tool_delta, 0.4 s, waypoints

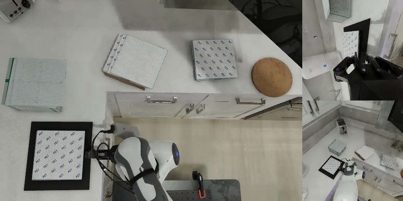R -162 942 15, -84 54 1, 54 84 -1, 30. Camera 990, 6 97 23, 100 -6 0

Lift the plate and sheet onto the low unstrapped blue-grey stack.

R502507508514499500500
